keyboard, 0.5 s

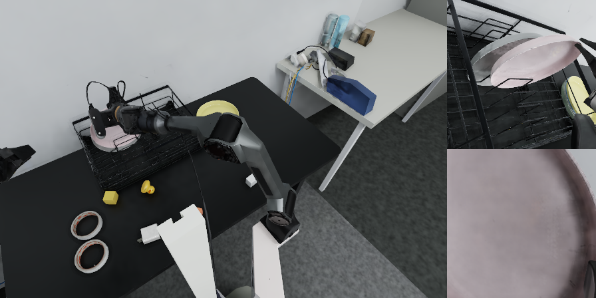R -357 556 605, -57 45 69, -16 -88 44, 3. L -476 478 358, 24 39 89, 72 -69 11, 23. Camera 802, 0 79 61, 100 0 0

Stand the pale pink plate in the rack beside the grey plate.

R> d1 f26 x3
